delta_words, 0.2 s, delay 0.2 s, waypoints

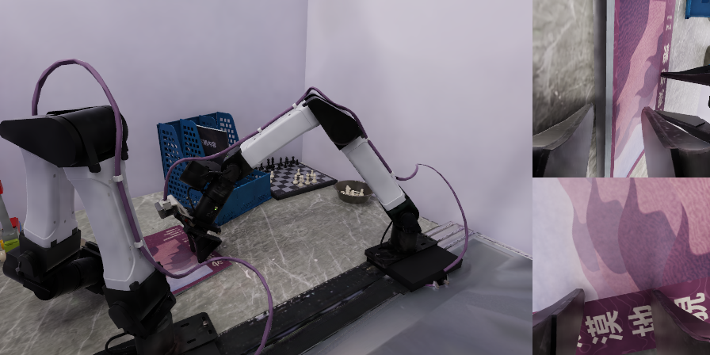R -174 482 689, -51 81 -29, -51 -2 86, 49. L -309 477 618, 23 43 87, 33 -88 34, 36. Camera 506, 0 38 93, 100 0 0

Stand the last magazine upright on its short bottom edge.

R right 7 down 7 near 1 tipright 2 open 1 L right 34 up 2 near 3 tipleft 1 close 1
